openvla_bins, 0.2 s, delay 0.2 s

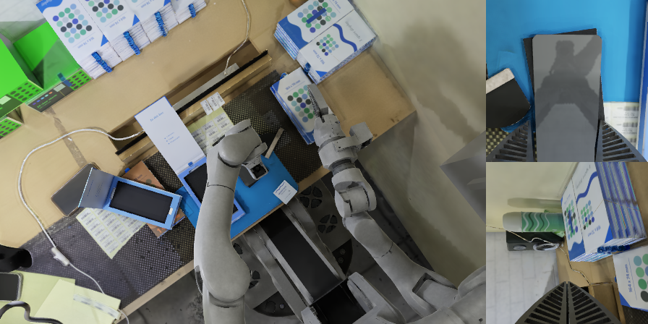R 186 -197 1258, -25 -86 45, 8 45 89, 0. L -15 -36 1396, -7 3 100, -83 55 -7, 75. Camera 1403, 0 -12 -99

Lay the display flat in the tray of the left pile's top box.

128 128 128 128 128 128 0 128 128 128 128 129 128 142
